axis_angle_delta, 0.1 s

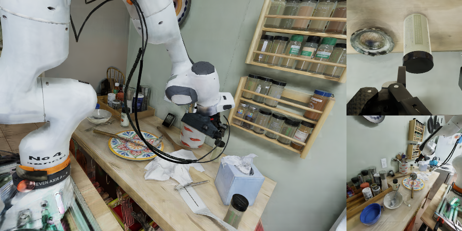R 568 -182 171, 58 2 -82, -3 100 0, 56. Camera -86 -517 503, 69 62 -37, 71 -68 18

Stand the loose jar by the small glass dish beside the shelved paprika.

position: -0.2 -0.1 -1.0; rotation: 0.08 0.10 -0.99 0.8; gripper: 5.7
